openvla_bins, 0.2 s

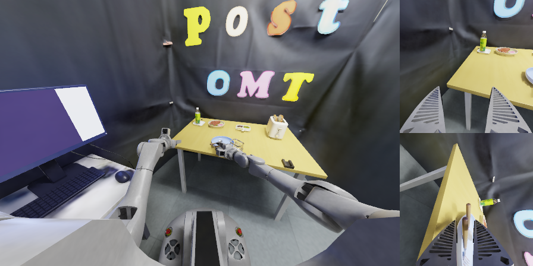R 142 111 950, -36 -13 93, 9 -99 -11, 41. L -210 61 881, -1 -2 100, 100 2 1, 119. Base. Camera 588, 0 -89 -46

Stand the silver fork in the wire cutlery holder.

126 127 128 128 128 128 0 128 128 128 128 128 128 252 128 128 128
